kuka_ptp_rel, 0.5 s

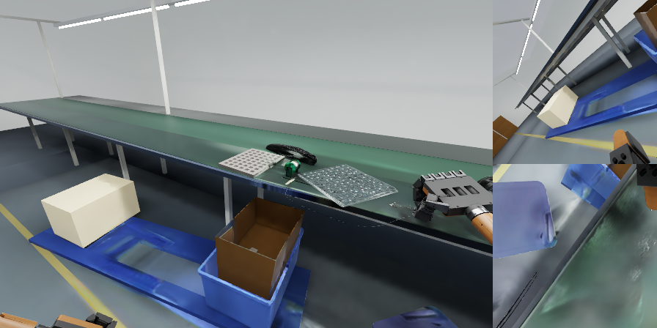R joints 103 -48 73 83 -70 -38 -74, 759 -582 29, 32 3 -95, -75 61 -24, 22, tips -96 -80 142, -89 -103 141, -63 -117 138, -37 -90 43, -19 -109 34. L joints -74 -79 -146 81 -72 -107 11, 571 502 -292, 88 28 -38, 27 -96 -7, 151, tips -94 46 167, -183 208 115, -159 231 111, -37 91 42, -18 109 35. Torso joints 250. Base. Camera 82 1 492, 92 1 -40, 1 -100 -1

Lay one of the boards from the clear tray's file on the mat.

R: PTP_REL {A1 -2.98, A2 2.83, A3 2.03, A4 0.87, A5 3.81, A6 2.52, A7 -0.31}
R: GRIP(20.5)
